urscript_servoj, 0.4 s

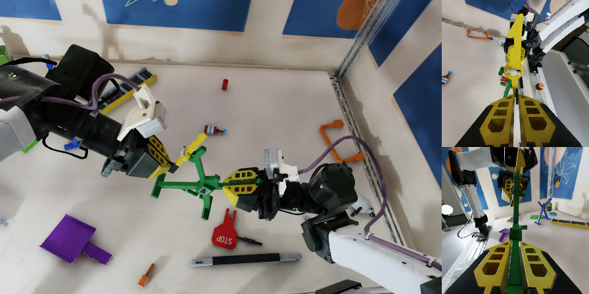R joints 13 71 16 59 -67 12, 225 -94 198, 18 98 1, 97 -17 -17, 10. L joints -27 92 86 -62 56 44, 242 22 252, -20 -83 -52, -95 3 32, 3. Camera -1 -2 699, 53 -14 -84, -8 -99 12
servoj([0.2330, 1.2408, 0.2742, 1.0218, -1.1626, 0.2167]) # right
rq_move(228) # right
servoj([-0.4763, 1.6073, 1.4946, -1.0744, 0.9843, 0.7628]) # left
rq_move(245) # left

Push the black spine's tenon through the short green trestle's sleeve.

servoj([0.2330, 1.2408, 0.2742, 1.0218, -1.1634, 0.2166]) # right
rq_move(255) # right
servoj([-0.4930, 1.5774, 1.4905, -1.1014, 0.9918, 0.3151]) # left
rq_move(255) # left
